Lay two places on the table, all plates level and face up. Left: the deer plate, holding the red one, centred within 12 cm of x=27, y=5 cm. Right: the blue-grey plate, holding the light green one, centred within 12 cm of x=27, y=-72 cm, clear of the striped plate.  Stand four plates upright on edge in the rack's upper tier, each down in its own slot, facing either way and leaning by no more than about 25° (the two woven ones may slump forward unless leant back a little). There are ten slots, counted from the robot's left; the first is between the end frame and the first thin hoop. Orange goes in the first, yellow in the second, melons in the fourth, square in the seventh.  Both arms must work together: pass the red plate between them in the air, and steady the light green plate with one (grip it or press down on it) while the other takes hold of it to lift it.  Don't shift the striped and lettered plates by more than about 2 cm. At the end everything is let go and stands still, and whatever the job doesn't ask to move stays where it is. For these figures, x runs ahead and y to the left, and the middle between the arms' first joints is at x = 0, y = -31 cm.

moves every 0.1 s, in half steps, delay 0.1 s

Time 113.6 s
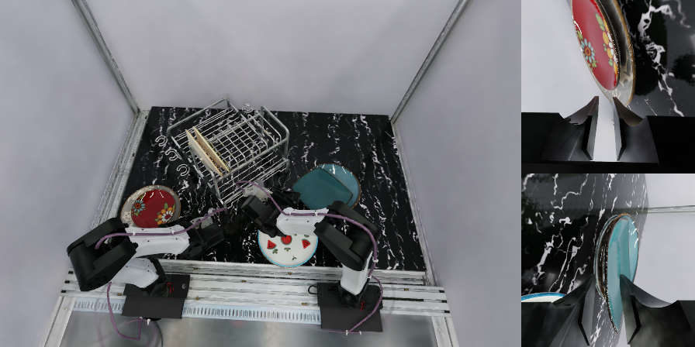C559 R535727365538541583538411527026 L419736339446551567529586458016

hold
R502506500496496502500
R508508502492494502500
R512512503488494503495
R516516503486492505495
R512516505488492507494
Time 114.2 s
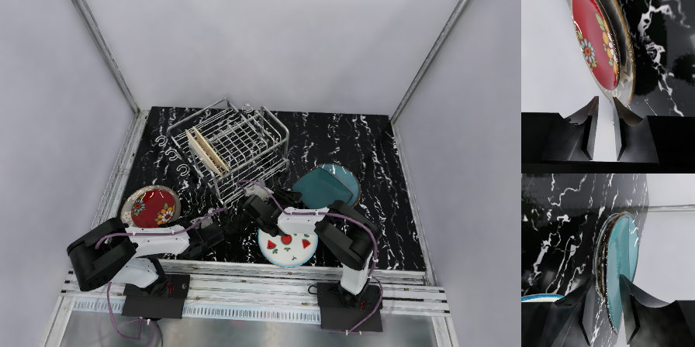C559 R537728365539542582537411528024 L419736339446551567529586458016

R510514506492490506500
R504508508494492508500
R500504510496492508500
R500502510498492510500
